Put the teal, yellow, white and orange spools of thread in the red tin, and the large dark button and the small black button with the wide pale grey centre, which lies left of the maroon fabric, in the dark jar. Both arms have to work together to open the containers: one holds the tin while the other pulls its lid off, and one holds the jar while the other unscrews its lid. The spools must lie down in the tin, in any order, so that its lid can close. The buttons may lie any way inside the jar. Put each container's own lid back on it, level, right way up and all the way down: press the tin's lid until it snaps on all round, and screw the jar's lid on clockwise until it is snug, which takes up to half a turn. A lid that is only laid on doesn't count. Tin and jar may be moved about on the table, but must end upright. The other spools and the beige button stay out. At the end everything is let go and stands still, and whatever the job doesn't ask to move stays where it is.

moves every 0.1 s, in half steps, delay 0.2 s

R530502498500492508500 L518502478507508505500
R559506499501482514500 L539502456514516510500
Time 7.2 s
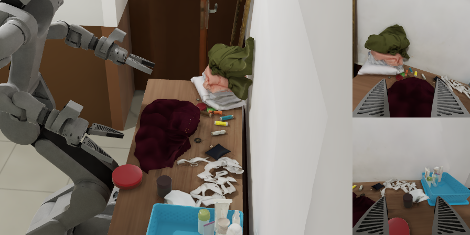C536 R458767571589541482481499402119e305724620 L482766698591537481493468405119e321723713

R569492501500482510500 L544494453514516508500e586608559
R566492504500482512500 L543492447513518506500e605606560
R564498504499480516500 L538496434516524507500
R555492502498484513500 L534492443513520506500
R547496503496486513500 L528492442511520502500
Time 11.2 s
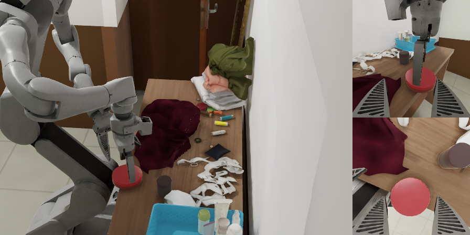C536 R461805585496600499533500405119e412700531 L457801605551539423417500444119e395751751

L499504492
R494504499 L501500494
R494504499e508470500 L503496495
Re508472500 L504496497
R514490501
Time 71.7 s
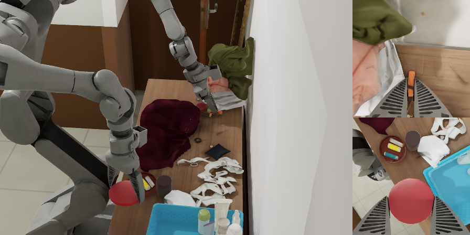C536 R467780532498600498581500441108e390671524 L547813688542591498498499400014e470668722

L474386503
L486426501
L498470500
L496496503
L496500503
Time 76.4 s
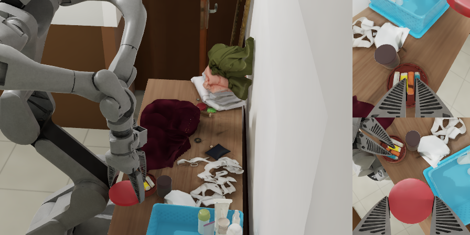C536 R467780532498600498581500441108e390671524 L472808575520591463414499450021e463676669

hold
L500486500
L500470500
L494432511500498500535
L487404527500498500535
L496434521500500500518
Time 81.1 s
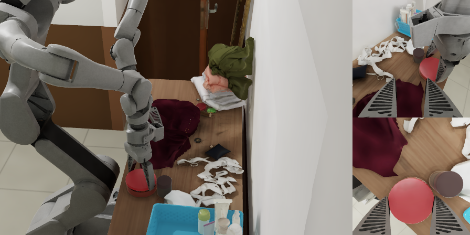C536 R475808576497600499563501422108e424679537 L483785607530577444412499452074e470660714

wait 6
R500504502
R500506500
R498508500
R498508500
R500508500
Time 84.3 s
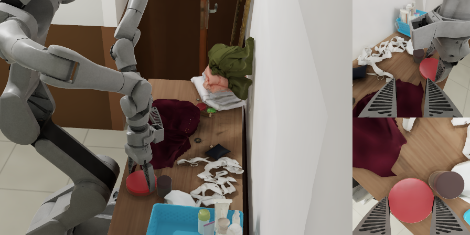C536 R475808576498600498564500423108e424679537 L483785607530577443412499452074e470660714

R497492505
R497494505
R499496504
R499496504
R498496502
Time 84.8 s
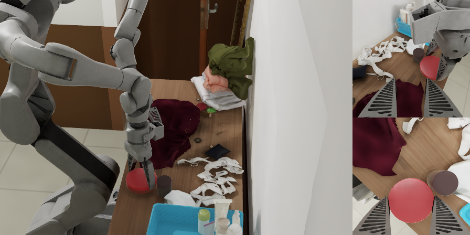C536 R475806575498600498564500423108e424678537 L483785607530577443412499452074e470660714

hold
hold
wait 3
R503500471
R505500440
R506502432
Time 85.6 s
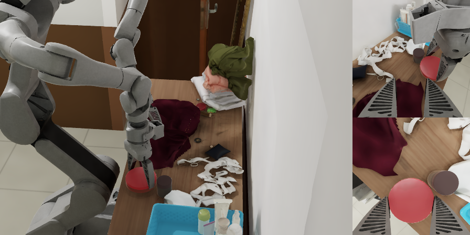C536 R475805575497600499564501423108e423677537 L483785607530577443412499452074e470660714

R506500434
R507500428
R509500437
R508516468
R506532491
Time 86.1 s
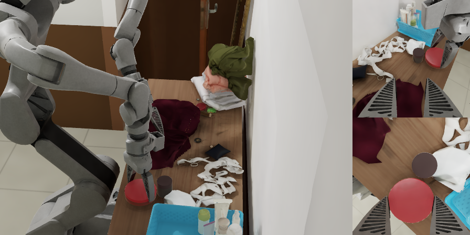C536 R475805560497600498564501423107e418677533 L483785607530577443412499452074e470660714

R499530496
R499520496e500520500
R501512496e500516498
R495512493
R499508492498500500514
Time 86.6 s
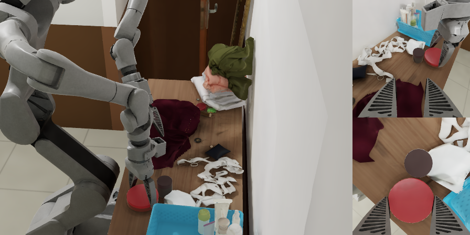C536 R477809557498600499563501423107e417680532 L483785607530577443412499452074e470660714

R501504494498500500514
R501502494498500500512
R499504496
R499504496
hold
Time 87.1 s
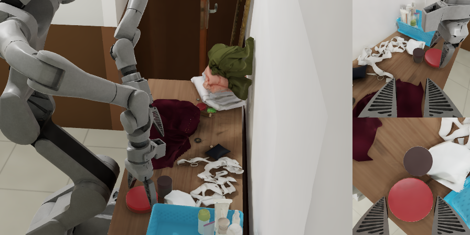C536 R477810557497600499563501422118e417681532 L483785607530577443412499452074e470660714

hold
R500486500
R500470500
R502436500
R502410500
R504438499
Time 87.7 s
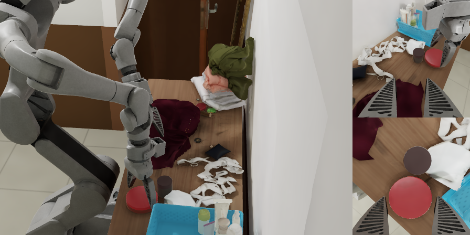C536 R476806556497600498563500423118e416679532 L483785607530577443412499452074e470660714

R504476499
R498496502
R496498503
hold
hold
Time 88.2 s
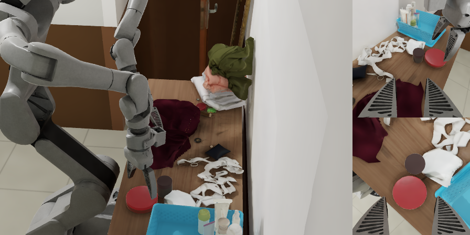C536 R477797556497600498563500422118e415674532 L483785607530577443412499452074e470660714

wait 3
R525498516500500500460
R550496529500500500460
R560498536500498500473
R539502525
R533502522
R535502524
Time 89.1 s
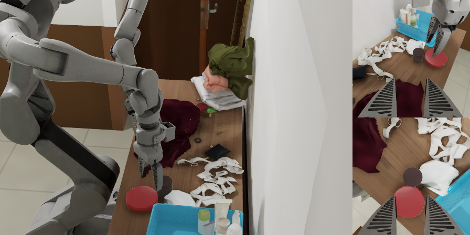C536 R485795561497600498563500422073e422674536 L483785607530577443412499452074e470660714

R533502522
R526504520
R521504516
R517502513e517492517
R514502512e513490516
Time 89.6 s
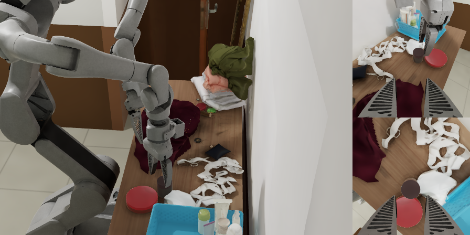C536 R493795565497600498563500422072e429675542 L483785607530577443412499452074e470660714

R520498510
R516498511
R514500510
R514502510
R512502510
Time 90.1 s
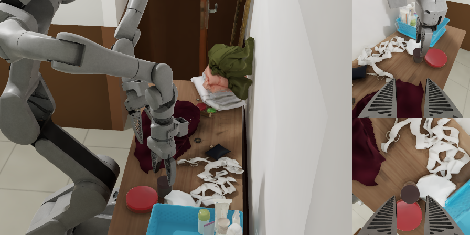C536 R495796566497600498563500422072e432674544 L483785607530577443412499452074e470660714

R507502507
R505500505
R505500505
R505502505
R505500505
R503500504
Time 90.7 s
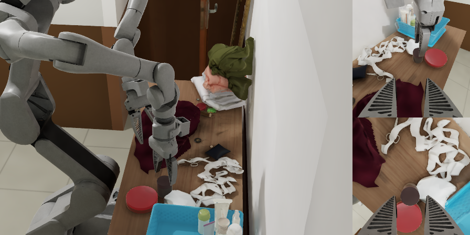C536 R496796567497600498563500422072e433674546 L483785607530577443412499452074e470660714

hold
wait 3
R496506501
R492512501
R494524503
R496532503
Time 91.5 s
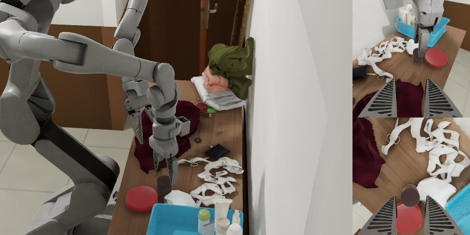C536 R497796568497600498564500423072e433675546 L483785607530577443412499452074e470660714

R496530501
R498522500
R498514500
R498508500
R500504500500502500468
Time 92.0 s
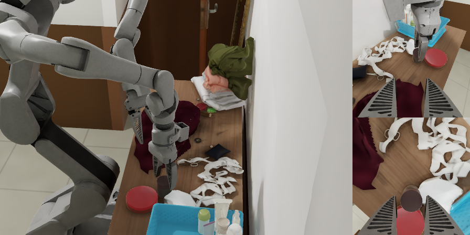C536 R496802568497600498564500423072e433678546 L483785607530577443412499452074e470660714

R500500500500502500468
R500500500500500500487
R498500500500500500487
R498500500500500500487
R500464500
R500430498
R501446496
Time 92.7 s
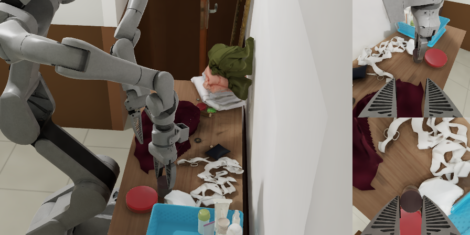C536 R496802569497600498563500423054e433678546 L483785607530577443412499452074e470660714

R501478496
R498494498
R498496498
R498496498
R498496498
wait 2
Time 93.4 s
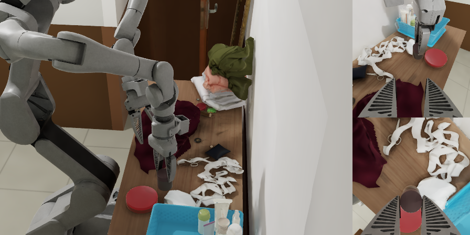C536 R496795568498600498563500423054e432673545 L483785607530577443412499452074e470661714

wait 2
R474500513500490500490 L483520487486500492500
R448500528500478500490 L466540472473500485500
R465500519500482498490 L458542483481498495500
R470498516500482498490 L458542481481498495500
R457500520498476498490 L462546469473500487500
R467500518500482498490 L462548481482500493500
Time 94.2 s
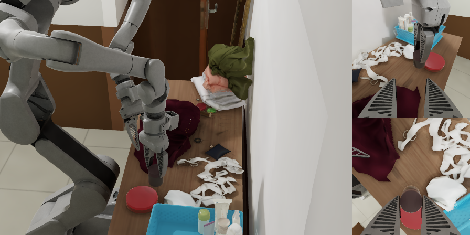C536 R488794573497600499572501430054e429671542 L480790602537565433412501453074e473676713

R471500518500484498490 L463548478483500495500
R461500520500478498490 L469548463475500488500
R467500518500482498490 L467552476482498493500
R489514508500492498490 L476552468487498496500
R502528500 L490546457487500494500e469590487
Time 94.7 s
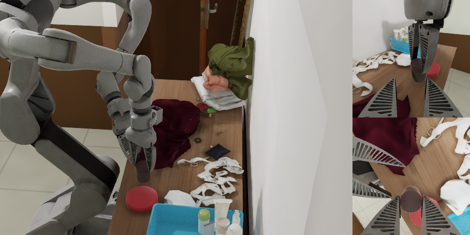C536 R476794579497600498583501444054e425669539 L474799594543545422412501453074e471702708

R502532498 L491542461489500496500e466584494
R504528497 L485544474493500497500
R504520497 L487530484
R503512495 L495514483
R505506495 L502504479e493516503
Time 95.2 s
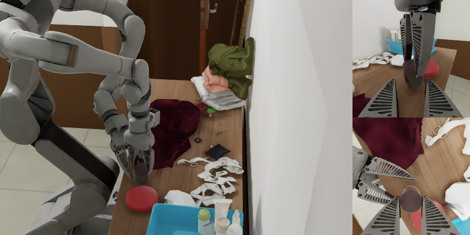C536 R476799580497600498584501445054e425670539 L473808585545535418412501452074e465720704

R505504495 L505506481e491516506
R504504497 L501518494
R504504497 L501512494
R502504498 L500508492
L499510494
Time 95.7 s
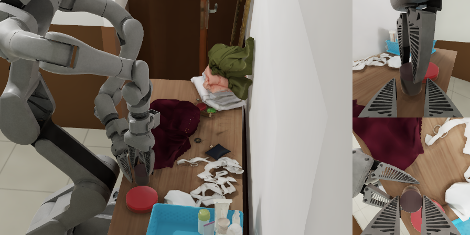C536 R476799580498600498584501445054e425671539 L474808581545534417412501452074e464723704

L499510494e493512507
L501510494e494514509
L496514501
L496510501
L496506499
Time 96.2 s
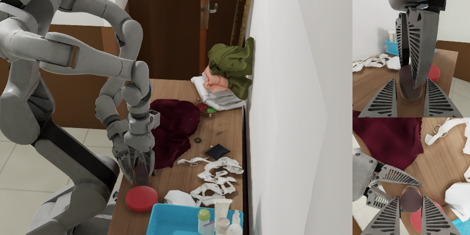C536 R476800580498600498584500446054e425671539 L475809578545534418412500452074e463724704

L496506499500500500466
L496506501500500500466
L496504501500500502484
L496504501500500502485
L496502501500500500485
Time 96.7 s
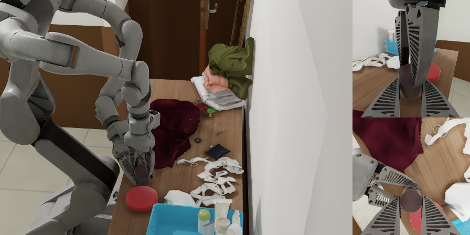C536 R476800580498600498584500446054e425671539 L475809578545534418412501452056e463725704

L496502501
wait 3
R502500502500464498490
R500498500500456500490
R500496502500436500490
R504496501500408498490
R502494502500398498490e482478491
R504492501500398500490e482488491 L502496500
R502496502502400500490
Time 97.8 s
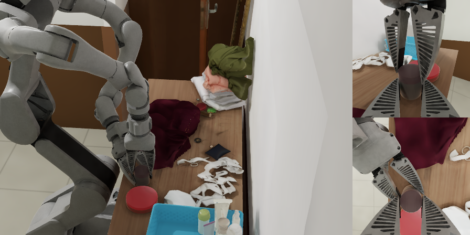C536 R476801580500600497600500504054e424666539 L475810579545535418412501452056e462725704

R502496502502398500490
R502494502500398500490
R502490502500442502490
R502486502500486502490e493506493
R502470500e481500485
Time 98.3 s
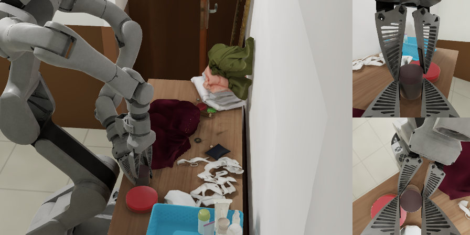C536 R476800580502600498560500580054e422663539 L475810579545534418412501452056e462725704

R502456500
R502468500
R503486506
R499496506
R499496504
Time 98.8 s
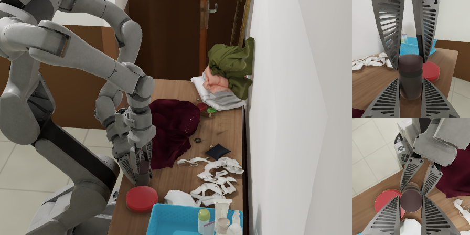C536 R476794579503600498557501582054e420662538 L475810578545534418412501452056e462725704

R499496504
R499496504
R499498504
R500498502
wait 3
R494498471 L500506500
R489496441 L500512500
R488496425 L500514500
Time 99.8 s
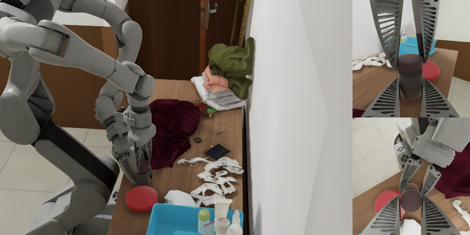C536 R476793579502600498557500582054e419662537 L475810578545534418412501452056e462725704

R495496452e460520471 L496510499
R495494452e456526472 L496506499
R486496437 L498504498
R482496426 L498504498e494510511
R492494449 Le494510513
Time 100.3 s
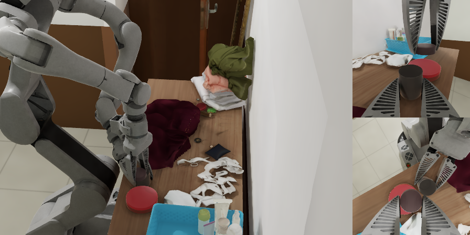C536 R473792565502600498557500582054e410665531 L476812579545534418412501452056e462726704

R495480452e458526481 L497510505502500502520
R491468443e449530479 L496506503502500502520
R488466437 L498504502500500500515
R494476456 L502504502
R493474452
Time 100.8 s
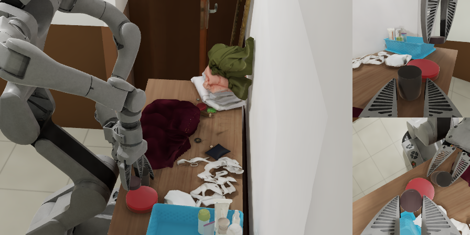C536 R470787551502600499557500582054e400669526 L475812578545534417412500452073e461727705

R489468439e466518490
R489462433e466520490
R492478457 Le496508513
R498492480 L488482521e502496534
R498500490 L472472546
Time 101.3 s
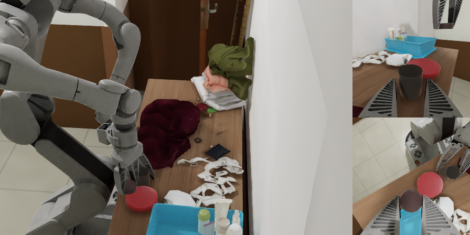C536 R468779538502600499557500582054e393672524 L475812578545534417412500452074e461727706

R499502492 L477456553
R499502492 L494464534
R499502492 L526468530511500504478
R497502494 L547464536520500508478e530422551
R497502496 L553456533518500507492e526422550
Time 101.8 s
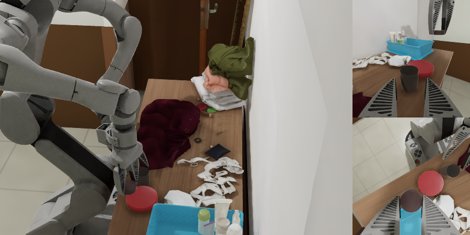C536 R468778537502600499557499582054e392672524 L470806587544536418412499453067e463723715

L552462537518500509500
L554458539520500508500
L555454532517500505500
L553456533520500507500
L554456537522500510500
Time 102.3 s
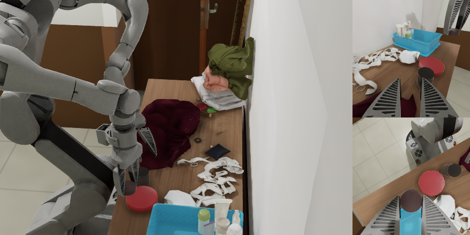C536 R468778536502600498557500582054e392672524 L480797596539554426412499453051e469702725

L551454531518500507500
L553454533518500507500
L549458534518502509500
L551456531517502505500
L534472520511500502500
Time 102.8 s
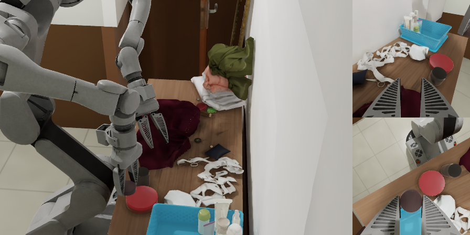C536 R468778536502600498557500582054e392672524 L491789605533570436412498452051e470682729

L527476513509500502500
L521480514509500504500
L525476514509500502500
L518480511507500503500
L516482507505502503500
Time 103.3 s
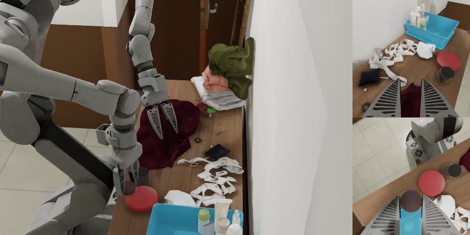C536 R468778536502600498557500582054e392672524 L498783611530577444412499452051e469670729

L511486506505502503500
L509488504
L507488503504500501500
L507490505
L511488504502500502500
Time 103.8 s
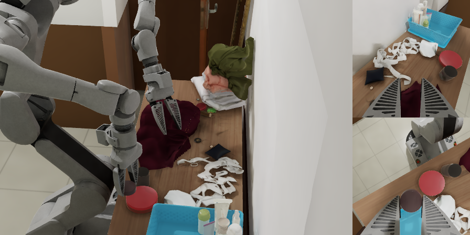C536 R468778536502600498557500582054e392672524 L501781614528581448412499452051e468666728

L507490503
L504492499
L500494498
L498494498
L498494498
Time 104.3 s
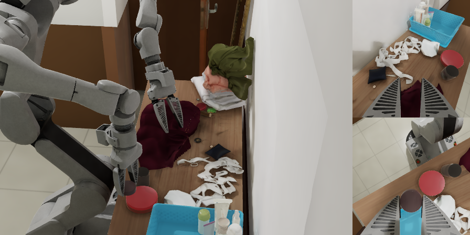C536 R468778536502600498557500582054e392672524 L503780615527582449412499452051e468664727

L500498498
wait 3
L505504505502498502500e501498494
L524516518507492503500e503500485
L547528534513484506500e508504476
L564542551518474507500e510508466
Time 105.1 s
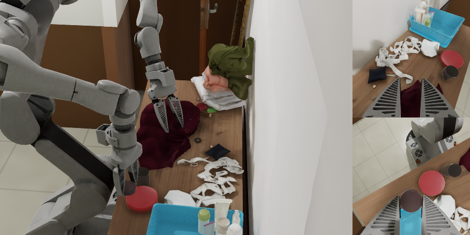C536 R468778536502600498557500582054e392672524 L504780615527582450413498451051e468664726

L571550562520470510500e513512459
L570552570523466514500e513514451
L564548571523464516500e512516445
L551542566521464516500e512518443
L539532558517464517500e507518442
